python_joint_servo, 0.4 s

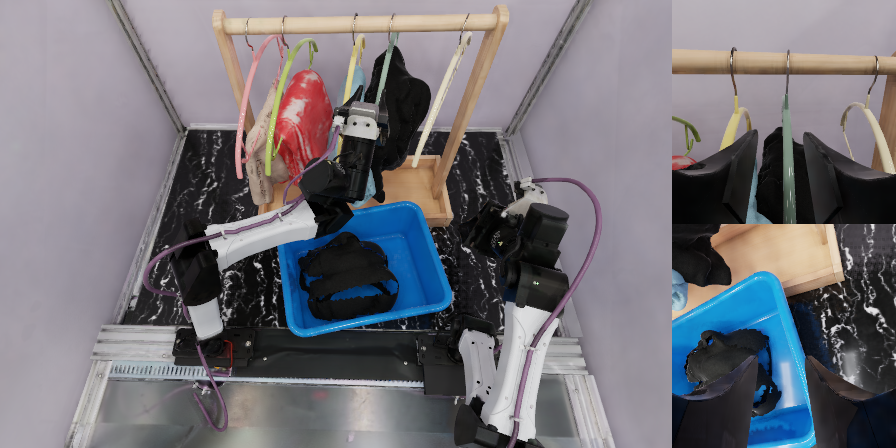R joints -16 38 59 -56 -22 13, 198 -287 285, 84 14 -52, -8 -92 -39, 40. L joints -60 103 90 57 -39 30, 349 -60 510, 82 -17 55, -22 -98 2, 39. Camera -194 -18 972, 50 3 -87, 3 -100 -1
right.servo_j([-0.279, 0.656, 1.036, -0.979, -0.376, 0.230])
right.gripper.move(0.040)
left.servo_j([-1.050, 1.801, 1.575, 0.992, -0.676, 0.516])
left.gripper.move(0.039)

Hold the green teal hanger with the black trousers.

left.servo_j([-1.052, 1.840, 1.583, 0.979, -0.684, 0.526])
left.gripper.move(0.040)
